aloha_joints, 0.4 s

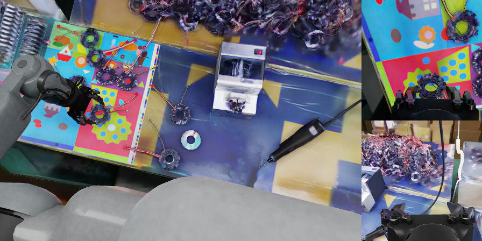R joints 84 -75 -85 116 4 -30 -78, 297 -463 269, 78 28 -57, 34 -94 0, 89. L joints 76 -38 -23 -102 -155 1 -75, 268 301 50, -4 -30 -95, 99 -16 1, 60. Camera 108 12 1133, 18 4 -98, 23 -97 0
[1.334, -0.656, -0.399, -1.784, -2.713, 0.012, -1.314, 0.68, 1.461, -1.306, -1.476, 2.022, 0.078, -0.521, -1.357, 1.00]

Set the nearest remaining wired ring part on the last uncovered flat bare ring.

[1.321, -0.664, -0.378, -1.803, -2.701, -0.004, -1.326, 0.52, 1.461, -1.306, -1.476, 2.022, 0.078, -0.521, -1.357, 1.00]
